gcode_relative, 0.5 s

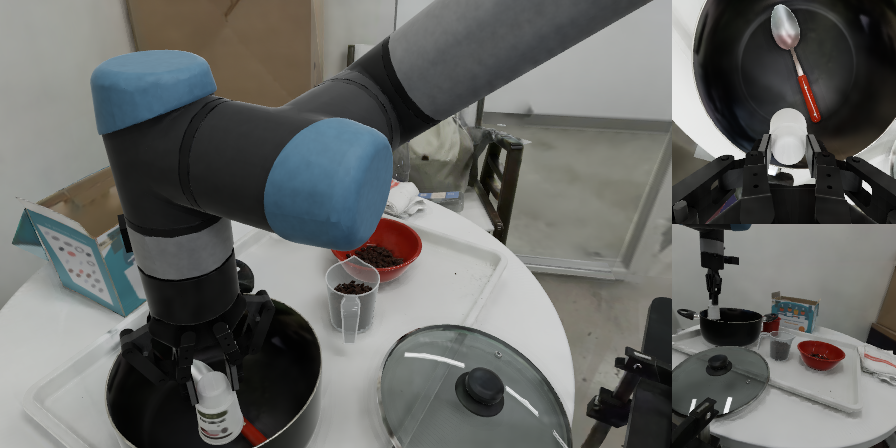R 562 213 162, 1 0 -100, -51 -86 -1, 31. Camera 288 400 544, 47 -69 -55, -83 -56 0

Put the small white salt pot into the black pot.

G91 G1 X0.3 Y0.0 Z-26.7 A0.0 B0.0 C0.0 S0.0
